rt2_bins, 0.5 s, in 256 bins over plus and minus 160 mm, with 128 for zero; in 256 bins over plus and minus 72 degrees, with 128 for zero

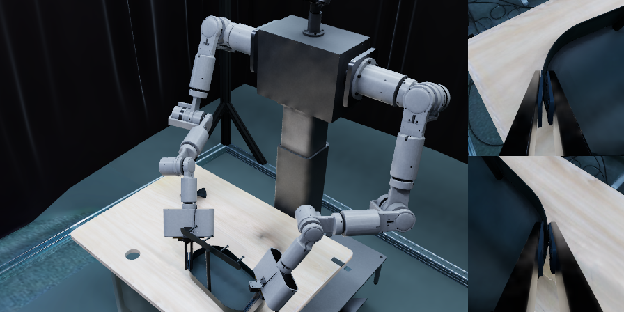R 552 -34 42, 46 41 -79, 65 -76 -1, 5. L 565 223 43, 47 -31 -83, -55 -83 0, 3. Base. Camera 1345 862 1276, -62 -55 -56, -66 75 0

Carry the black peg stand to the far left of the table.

0 128 128 110 128 128 128 255 128 128 111 128 128 128 255 128 128 128
